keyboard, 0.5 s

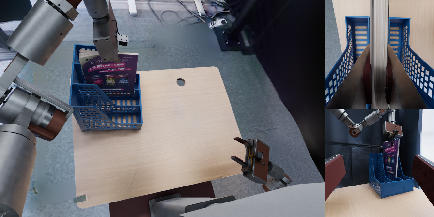R 427 697 169, -89 -34 29, 31 0 95, 70. L -35 586 428, 26 96 -7, 10 -10 -99, 7. Camera 923, 19 90 40, 98 -20 0

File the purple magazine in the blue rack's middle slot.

L> a9 f69 s1 x7
